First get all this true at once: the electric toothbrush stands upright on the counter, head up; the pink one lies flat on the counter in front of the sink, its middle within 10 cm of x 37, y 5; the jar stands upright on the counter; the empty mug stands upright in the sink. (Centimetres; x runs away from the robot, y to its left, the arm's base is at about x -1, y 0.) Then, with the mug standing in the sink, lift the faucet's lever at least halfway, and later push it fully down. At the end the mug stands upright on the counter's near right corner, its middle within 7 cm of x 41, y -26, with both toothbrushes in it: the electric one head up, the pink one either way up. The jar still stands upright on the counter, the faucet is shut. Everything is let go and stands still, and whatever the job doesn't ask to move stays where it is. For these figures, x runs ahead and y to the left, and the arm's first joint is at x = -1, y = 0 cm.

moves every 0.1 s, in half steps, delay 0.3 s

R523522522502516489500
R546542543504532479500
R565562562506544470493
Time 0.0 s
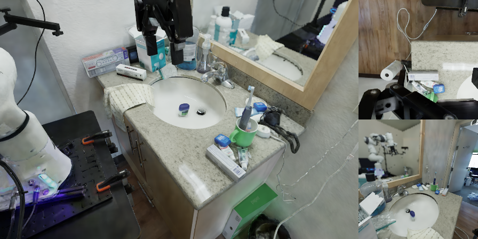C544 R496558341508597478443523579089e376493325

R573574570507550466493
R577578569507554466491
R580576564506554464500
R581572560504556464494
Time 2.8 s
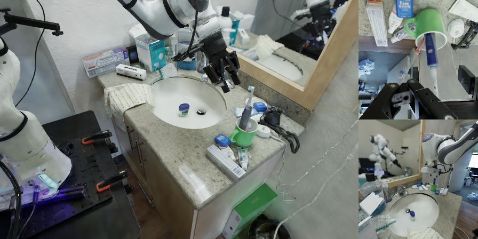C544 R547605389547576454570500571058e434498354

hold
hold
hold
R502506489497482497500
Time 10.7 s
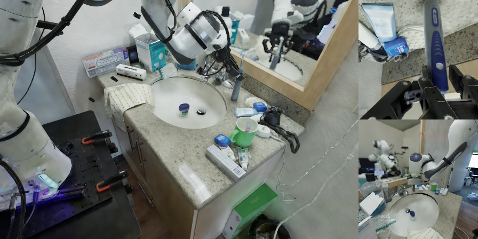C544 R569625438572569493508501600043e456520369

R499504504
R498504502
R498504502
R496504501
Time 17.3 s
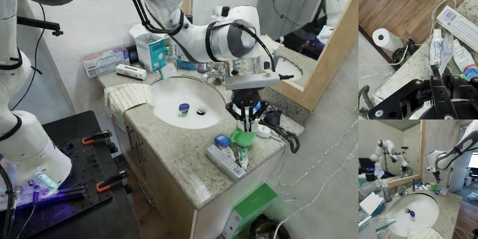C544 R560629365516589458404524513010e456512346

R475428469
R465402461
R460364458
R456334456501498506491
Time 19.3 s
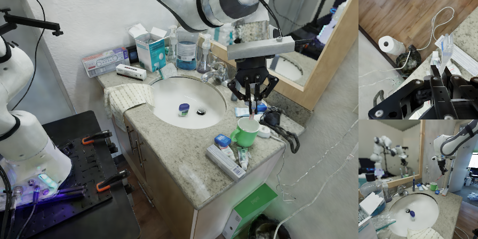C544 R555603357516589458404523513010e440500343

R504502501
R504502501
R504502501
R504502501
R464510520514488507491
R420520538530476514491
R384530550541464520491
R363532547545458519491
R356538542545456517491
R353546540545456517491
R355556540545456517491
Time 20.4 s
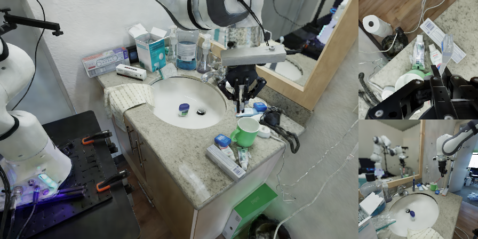C544 R543608366510597478401511503010e434496343

R361562541544456515491
R368564541544456515491
R372566540544456515491
R374568542544456515491
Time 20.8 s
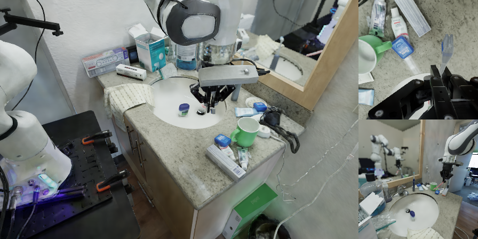C544 R522617375499600506401500483010e424492343

R376568542546458514491
R378568543547458516491
R377570545547456518491
R396580541541462518491
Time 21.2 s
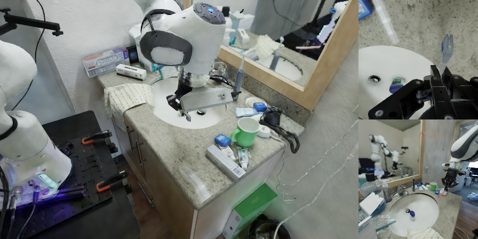C544 R505626381487596526406497465010e421492344

R414590535534468515491
R448596524523480511491
R474598514514488507491
R495582507507494503491
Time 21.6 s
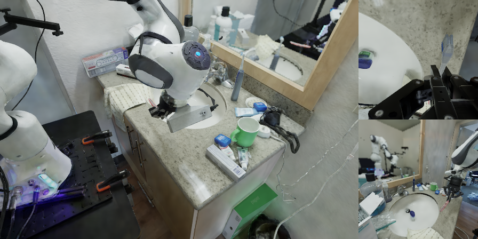C544 R487636388472586542415499447010e426493343

R507566505
R511542506
R513524503
R511514504
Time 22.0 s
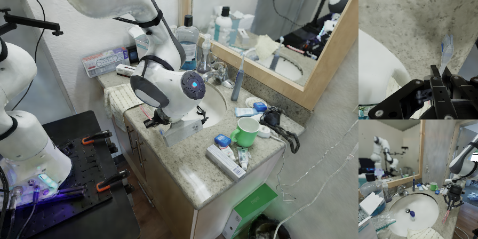C544 R481648390465582546419498441010e437498341

R511508502
R505508497501498496523
R499508494501498496523
R497508495500500498522
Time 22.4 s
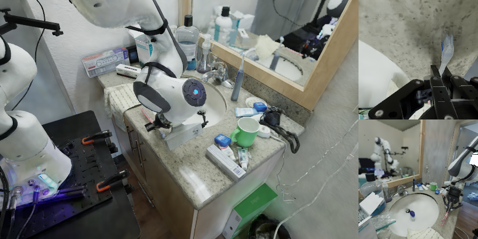C544 R481652390465581547419498441010e441500340

R495508495500500498513
R495508497
R495508497
R495508497
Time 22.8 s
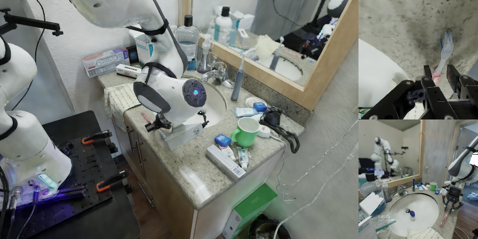C544 R482652390465581547419500441032e441500340

R495508497
R495506497
R496504499
hold
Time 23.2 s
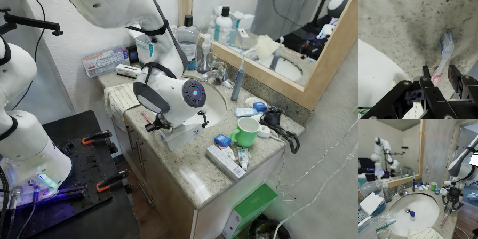C544 R482652390466581547419500441032e441500340

hold
hold
hold
hold
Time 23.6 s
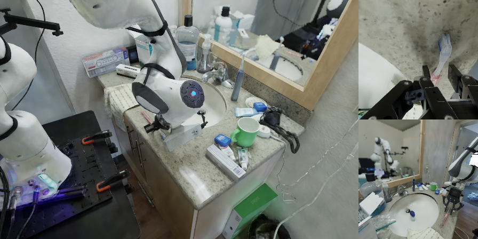C544 R481653390466582547419500441032e441500340

R507470505492518502500
R512440510485536505500
R519424522479552507500
R519416533473558506500
R517430550471562506507
R516448564471564506507
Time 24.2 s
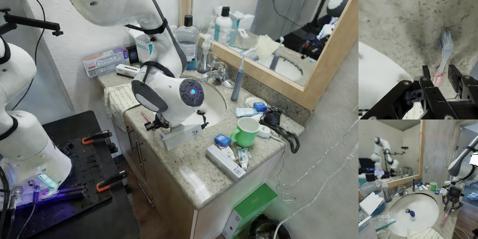C544 R483650391469582548414498449032e439499341

R519472578471564508511
R521488587473566508506
R526498592474566510510
R534504599475566509505
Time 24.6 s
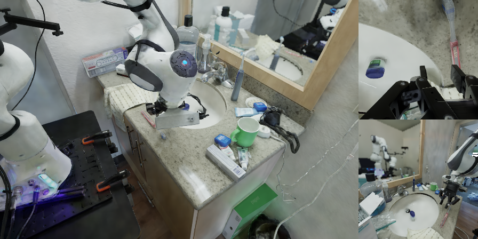C544 R488641400482588544402490480041e429494346

R539508602475566509510
R544514607475566509505
R546520605476566511510
R549526600477566509505
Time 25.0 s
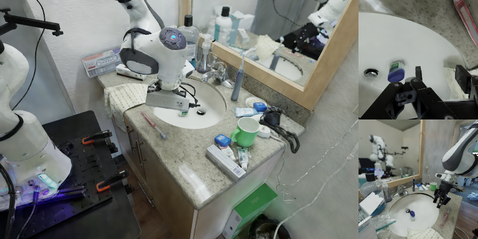C544 R490640412491592537401487510051e428495351

R549536594477568509511
R550544587477568509507
R548556578475568508506
R548566571475566508500
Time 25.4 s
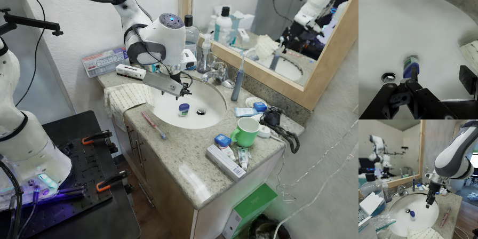C544 R495642427498596527410486541062e433498358

R546580560474566510500
R544588552472566510500
R544600542472566510500
R545606537469566509500
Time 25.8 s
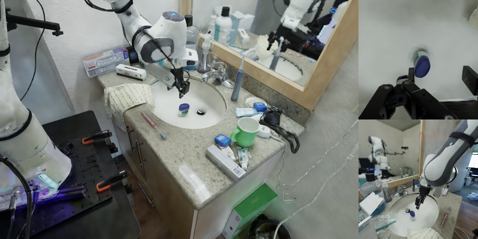C544 R500648438502598518428489569068e437505370

R536580525477548505500
R530552514482530504500
R522526505488516503500
R516508497492510502500
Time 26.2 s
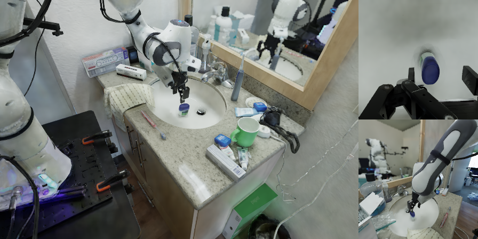C544 R504663445500600505456496590068e441516383

R511500494492508502500
R507498492492506502500
R505500495494506501500
R503502497
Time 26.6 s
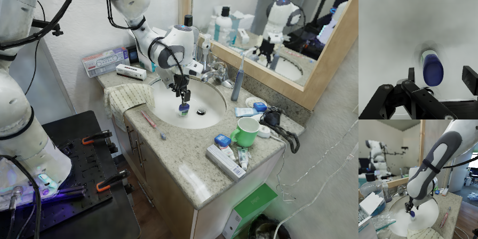C544 R506666446500600503460497592068e443521387

R502504498
R500506498
hold
hold
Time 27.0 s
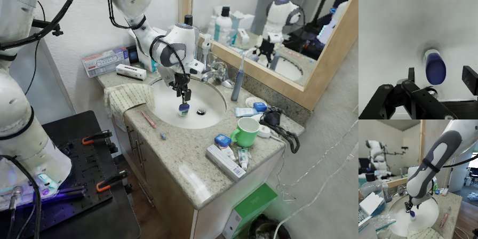C544 R507665446500600500462500593068e443521387

hold
hold
hold
hold
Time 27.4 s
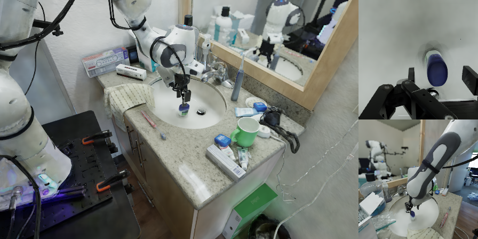C544 R507666445500600500463500593068e444522388

hold
R506534507500480500500
R513570513500462500500
R516584515502460500500
R520586516502466500500
R519572514504478499500
R518554517504484499500
R516532515504490499500
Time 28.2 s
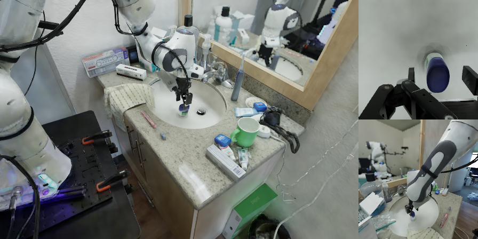C544 R507675446499600498450501586068e447527389

R513516513503492497500
R508506510503494497500
R506502509503494497500
R506504507504494499460
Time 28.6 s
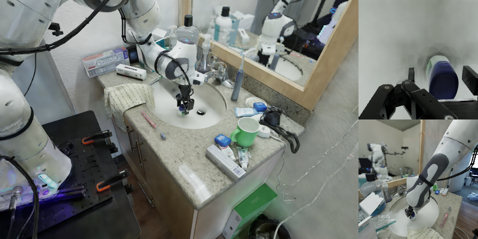C544 R509681447499600498446501584068e450532391

R503506505504494499460
R503506503504496499460
R503506503502498500460
R500504502502498500460
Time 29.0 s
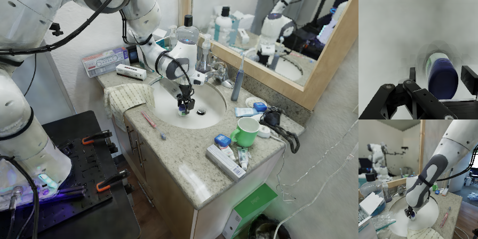C544 R509681447499600499446501584060e450533391

R500502502502498500464
R496452493502498500464
R492402483502498500464
R489358459
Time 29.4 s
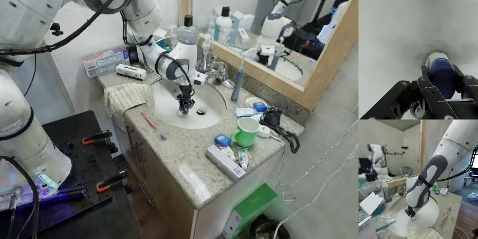C544 R510682447500600499445500583036e450532390

R482326434
R472314408
R466316391
R463366408
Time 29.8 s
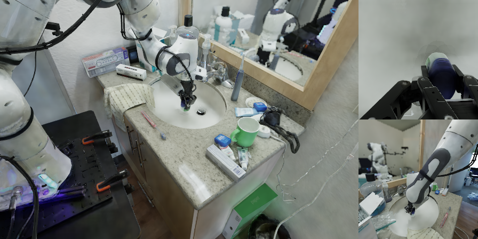C544 R512672448501600501444500583036e448527388

R463418432
R466462456
R469488470
R476496477
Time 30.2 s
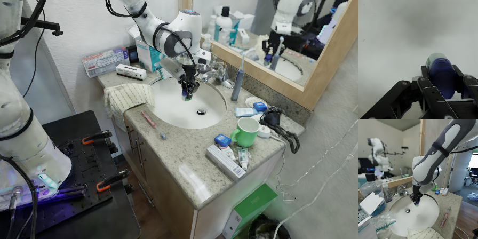C544 R512648437501600502444499583036e441511377

R482492482
R487488487
R492486492
R494488493
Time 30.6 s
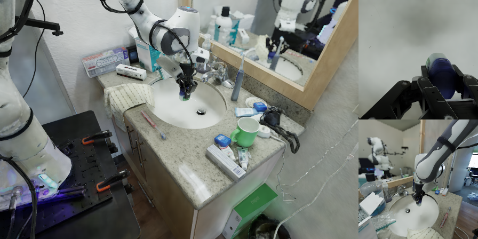C544 R509648435500600501444499583036e439508374

R497492497
hold
hold
R502504502
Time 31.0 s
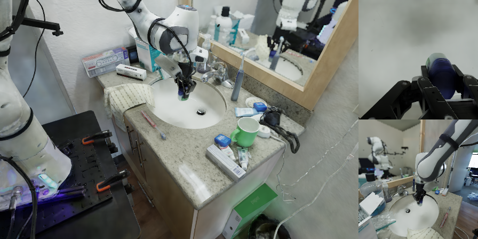C544 R508646434500600500444500583036e438507374

R502504502
R502504502
R502504502
R502504502
R503504503
R503504503
R503504503
R509476459502506498490
R516448415503512495490
R522434368504516491490
R520426340508518490490
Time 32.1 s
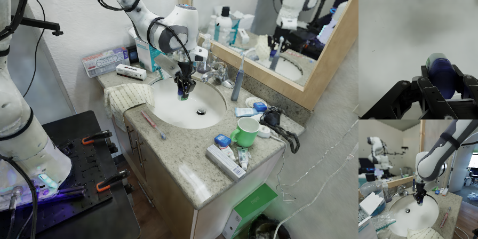C544 R508646433500600500444500583036e437506372

R517438324510516488490
R512454321510516488490
R508470322510514488490
R509478326509514486490
